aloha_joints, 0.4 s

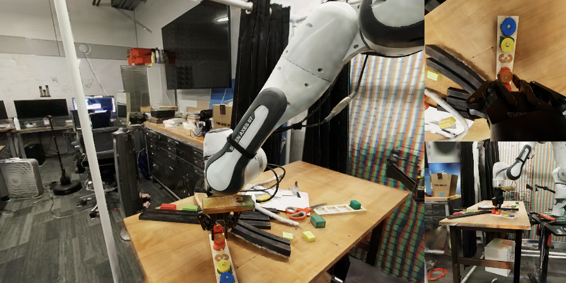R joints 5 17 0 -133 -2 150 44, 524 50 55, 0 0 -100, 60 80 0, 35. Camera 130 459 508, 69 -68 -24, -70 -71 -2
[0.089, 0.291, 0.006, -2.315, -0.030, 2.616, 0.766, 0.43]

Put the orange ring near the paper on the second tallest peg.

[0.089, 0.311, 0.004, -2.316, -0.032, 2.638, 0.766, 0.00]
